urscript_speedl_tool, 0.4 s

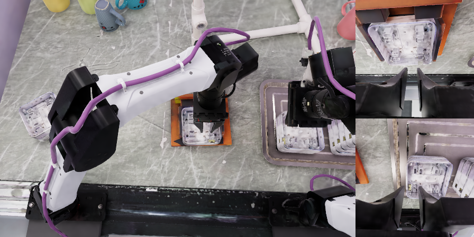R 276 604 213, 2 93 38, 100 -1 -2, 30. L 60 630 204, 1 100 -3, 100 -1 -3, 21. Camera 706, -2 94 34, 100 2 0

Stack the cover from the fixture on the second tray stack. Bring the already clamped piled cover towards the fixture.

speedl(in_tool([-0.011, -0.176, -0.019, 0.43, 0.02, -1.13]), a=5) # right
rq_move(165) # right
speedl(in_tool([-0.030, -0.280, -0.045, -0.02, 0.27, 0.61]), a=5) # left
rq_move(195) # left
